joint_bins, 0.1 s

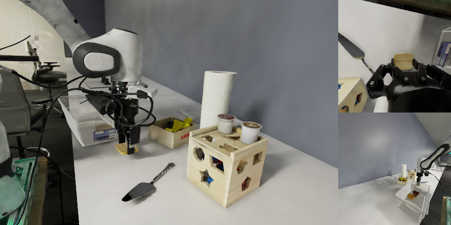R joints 1 -19 -8 -161 -3 143 -12, 357 -35 39, -2 2 -100, -16 99 2, 65. Camera 209 -628 359, 42 85 -31, 90 -43 5

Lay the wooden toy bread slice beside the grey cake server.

128 130 128 128 128 130 128 76
